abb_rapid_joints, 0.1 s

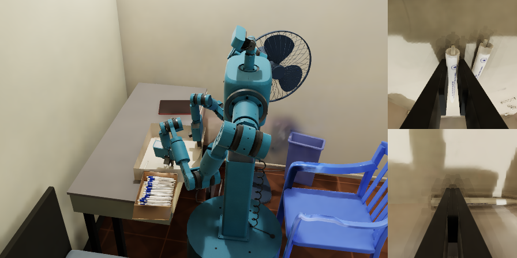R joints 117 -91 31 114 36 -128 -104, 231 -196 22, -12 0 -99, 3 -100 0, 0. L joints -106 -110 149 -91 -14 102 -147, 363 -16 16, -5 -29 -96, 99 -16 0, 9. Camera 36 1492 1290, 11 -82 -56, -99 -13 0
T_ROB_R: MoveAbsJ [116.9,-91.0,31.4,113.5,35.7,-127.6,-104.5], vmax, fine, tool0;
T_ROB_R: g_MoveTo 0.0;
T_ROB_L: MoveAbsJ [-106.0,-110.0,148.8,-90.8,-14.4,101.8,-147.0], vmax, fine, tool0;
T_ROB_L: g_MoveTo 8.9;

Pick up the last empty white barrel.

T_ROB_R: MoveAbsJ [116.5,-91.5,31.7,113.1,34.9,-127.8,-105.0], vmax, fine, tool0;
T_ROB_L: MoveAbsJ [-106.1,-110.2,149.0,-90.8,-14.3,102.0,-147.2], vmax, fine, tool0;
T_ROB_L: g_MoveTo 0.0;
